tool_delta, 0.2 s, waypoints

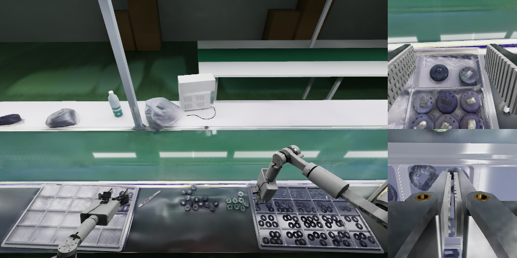R 303 851 416, 0 100 0, 2 0 100, 2. L -344 778 425, 5 55 83, 100 0 -6, 61. Base. Camera 875, 0 68 74, 100 0 0

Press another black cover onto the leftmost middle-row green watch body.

R500500503500500500503 L500500500500500500501 B500500500
